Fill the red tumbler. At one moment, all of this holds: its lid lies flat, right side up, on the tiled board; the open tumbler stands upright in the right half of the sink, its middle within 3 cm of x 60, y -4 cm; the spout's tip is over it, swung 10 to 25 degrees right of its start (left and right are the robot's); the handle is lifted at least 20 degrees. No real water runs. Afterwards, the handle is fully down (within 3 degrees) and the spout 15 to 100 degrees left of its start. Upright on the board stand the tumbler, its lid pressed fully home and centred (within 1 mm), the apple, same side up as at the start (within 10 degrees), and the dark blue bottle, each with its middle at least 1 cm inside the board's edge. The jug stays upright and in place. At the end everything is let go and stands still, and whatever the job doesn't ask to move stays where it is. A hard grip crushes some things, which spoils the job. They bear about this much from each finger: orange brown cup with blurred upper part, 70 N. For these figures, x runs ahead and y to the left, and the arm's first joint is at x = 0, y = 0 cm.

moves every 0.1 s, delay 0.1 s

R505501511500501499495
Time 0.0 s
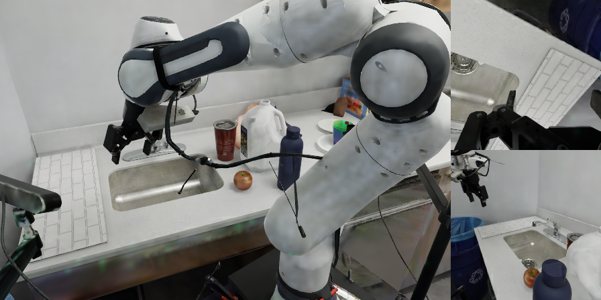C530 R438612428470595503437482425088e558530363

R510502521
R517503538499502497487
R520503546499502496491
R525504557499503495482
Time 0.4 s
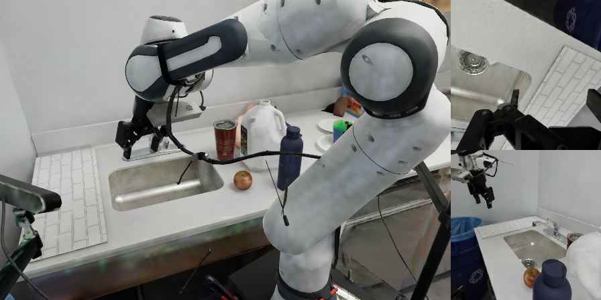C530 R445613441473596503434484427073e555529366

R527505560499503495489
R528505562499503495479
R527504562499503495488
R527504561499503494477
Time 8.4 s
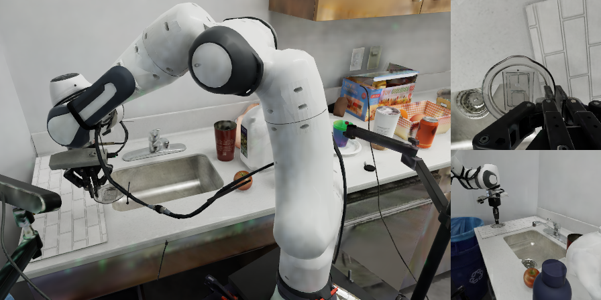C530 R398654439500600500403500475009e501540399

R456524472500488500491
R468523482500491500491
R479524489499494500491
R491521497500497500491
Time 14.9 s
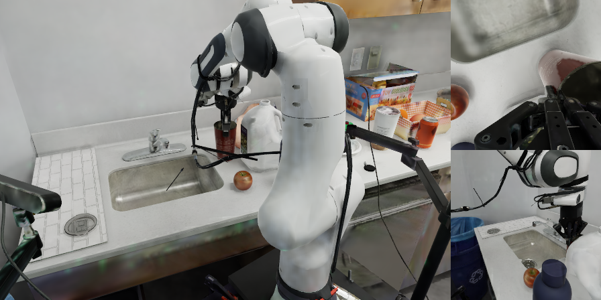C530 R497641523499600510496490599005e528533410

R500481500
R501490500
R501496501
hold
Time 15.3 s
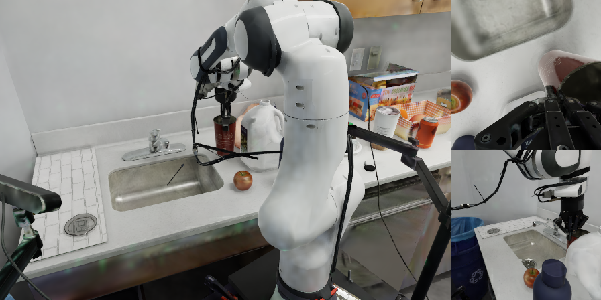C530 R497637523499600510496490599005e530532408

hold
hold
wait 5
R496500498500492500495
R492500496500485500495
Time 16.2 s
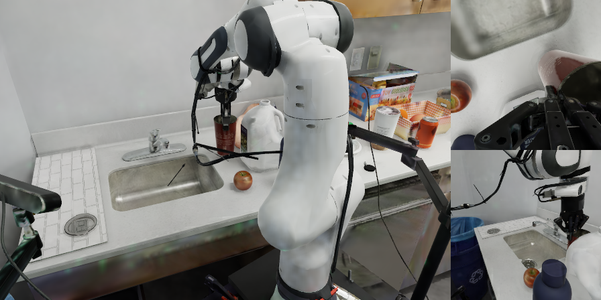C530 R497636523499599510488490599005e529532408

R488500494500477500495
R486500493500471501495
R484500493500469502495
R484500493500469501495
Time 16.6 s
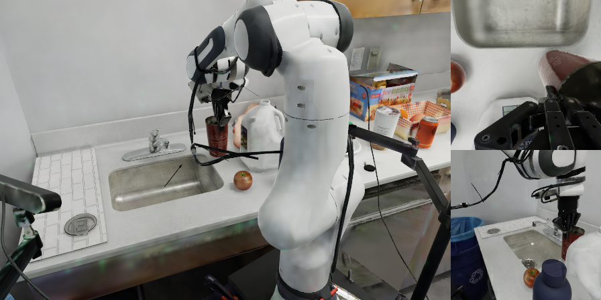C530 R491636521496599509453490588005e529532408

R485501493500469501495
R485501493499469501495
R485500494499469501495
R484500495499469501495
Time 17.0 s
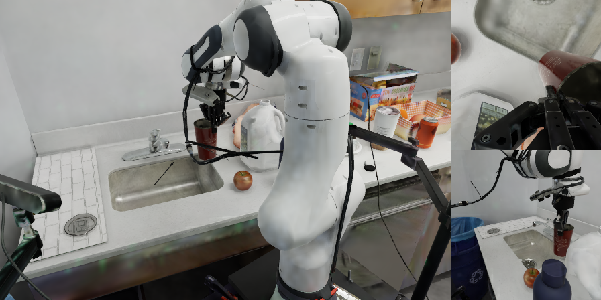C530 R486636518492600506418490556005e529532408

R483501494499469501495
R485502494499469501495
R487502495500469501495
R487503495500469501495
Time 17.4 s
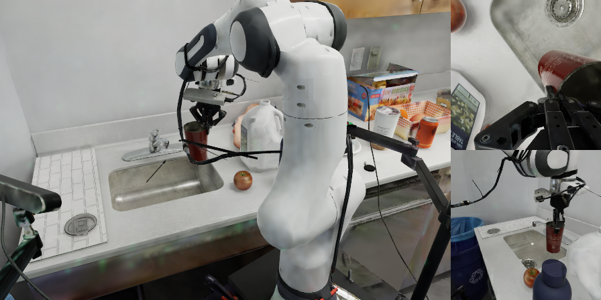C530 R479637515491600502401490512005e527533409

R489505496499470501495
R490506496499470501495
R488519496499478501495
R485532494499486501495
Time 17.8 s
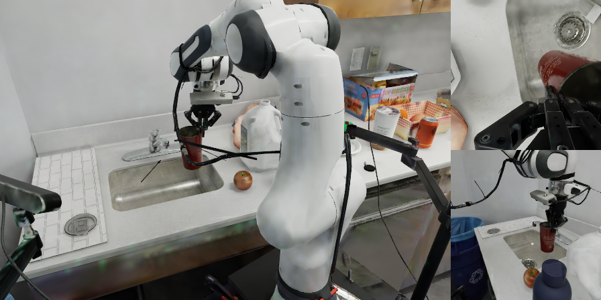C530 R475640513491600497405490471005e524535412

R489554497500494501495
R495565500
R501562501
R499552500
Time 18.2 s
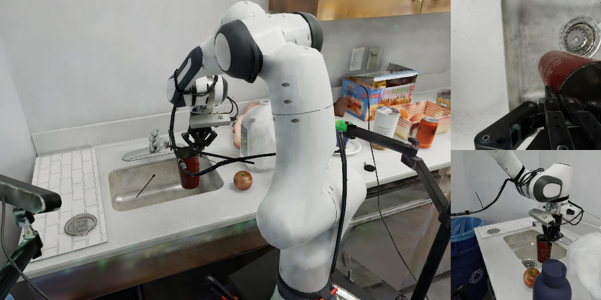C530 R473665512491600496406491466005e519540419

R497537500
R499531500
R499522500
R499515500
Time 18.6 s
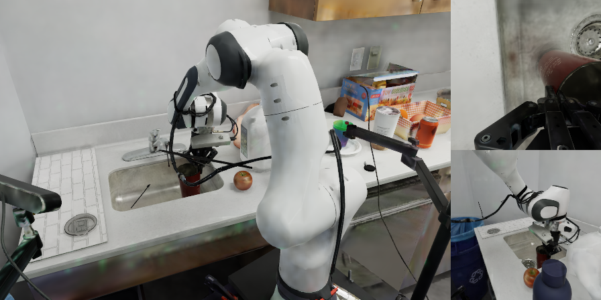C530 R473679513491600496406490466005e515545425

R499509500
R499506500
R499503500500500501522
R499501500500500501522
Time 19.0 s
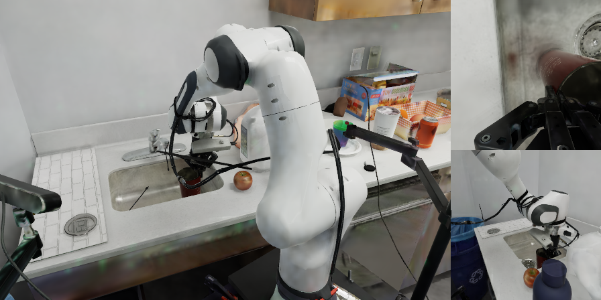C530 R472681513491600497406490466006e514546426

R499501499500500501521
R500502499499500500512
R500502498
hold
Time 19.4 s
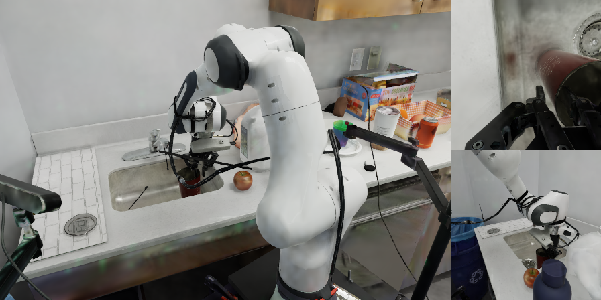C530 R472681512491599496407490466027e514546426

hold
R500491500
R500481500
R500466500501499500500
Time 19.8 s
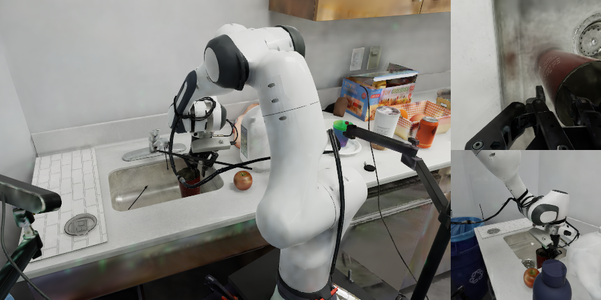C530 R472678513490599496407489466027e515545424

R501459500503499500500
R499450500506498500491
R498444500508497500491
R495438501510497500487
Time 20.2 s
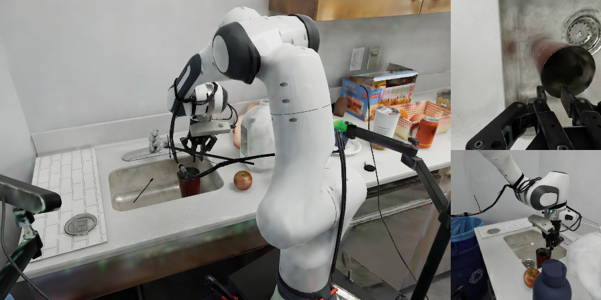C530 R470657514488599505408491462018e521538416

R494438500510496500494
R479448495510496500500
R464457490510497500500
R448479484508498500500
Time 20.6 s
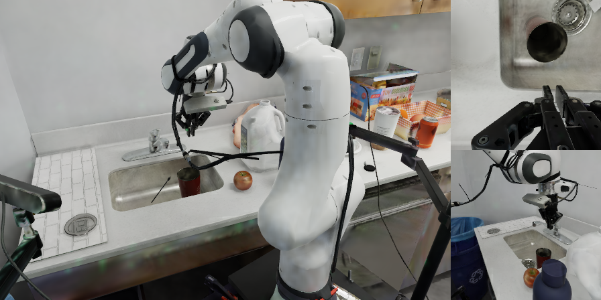C530 R461634513486597519411496455012e525532405

R444493482506499500500
R450502485504499499500
R455502488504499499500
R468500492503500500500
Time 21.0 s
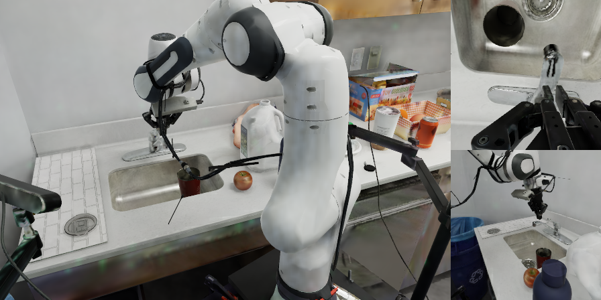C530 R439632506485596525412499453012e522532404

R477500494
R491500498
R498500500
R502500501
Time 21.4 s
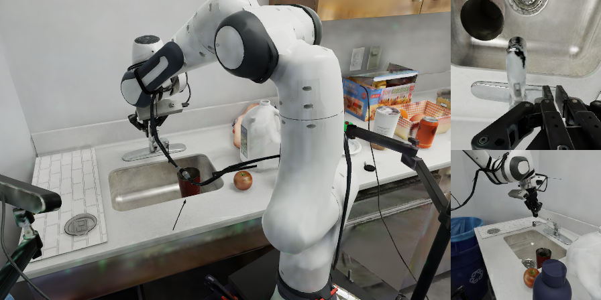C530 R432632504485595526412499453012e519533405

hold
hold
hold
R502511498
R502522496
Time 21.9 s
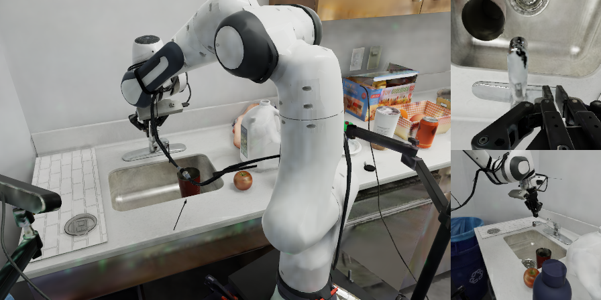C530 R433633504485595526412499453012e519534405

R512525500
R521518505
R529505510
R527500510
